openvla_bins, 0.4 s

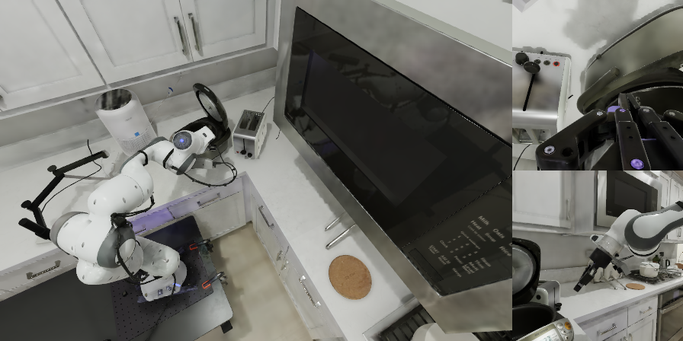R -250 -114 1207, 6 0 100, -100 -8 6, 0. Camera 1136, -1 -59 -81

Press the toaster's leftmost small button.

157 141 160 135 132 131 0
